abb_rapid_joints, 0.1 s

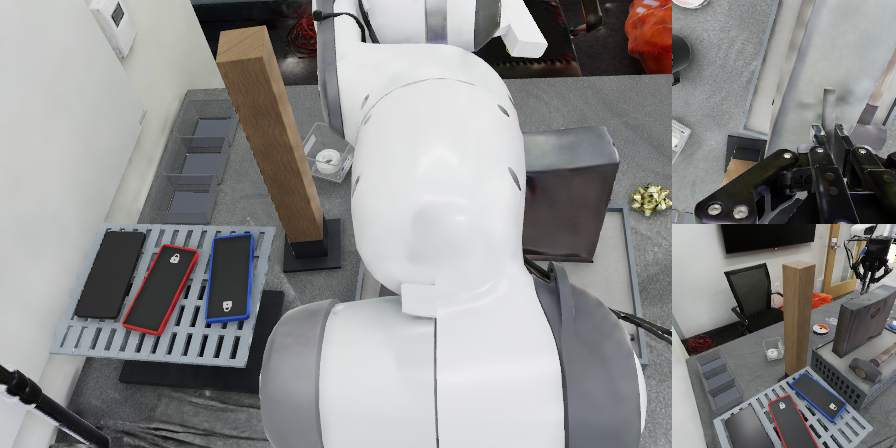R joints 24 8 -22 -98 3 105 -106, 602 35 399, -1 0 -100, -96 -27 1, 11. Camera -10 4 1066, 55 21 -81, 13 -98 -16
MoveAbsJ [23.9,8.2,-21.8,-97.9,2.7,105.4,-105.7], vmax, fine, tool0;
g_MoveTo 11.0;

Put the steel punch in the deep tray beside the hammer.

MoveAbsJ [23.9,7.8,-21.9,-98.4,2.6,105.6,-105.7], vmax, fine, tool0;
g_MoveTo 0.0;
